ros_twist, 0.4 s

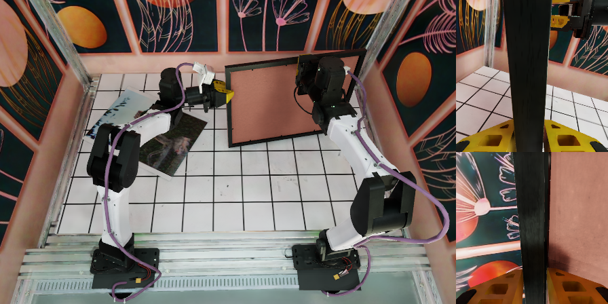R 493 -231 329, 97 14 -21, -21 -3 -98, 16. L 455 -19 250, 17 -98 -2, -96 -17 21, 15. Camera -165 1 948, 50 -1 -87, -2 -100 0

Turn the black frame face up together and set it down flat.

right_twist: {linear: {x: -0.036, y: -0.004, z: -0.014}, angular: {x: 0.10, y: -0.53, z: 0.03}}
right_gripper: {position: 0.000}
left_twist: {linear: {x: -0.005, y: 0.003, z: -0.006}, angular: {x: 0.11, y: -0.53, z: 0.03}}
left_gripper: {position: 0.000}
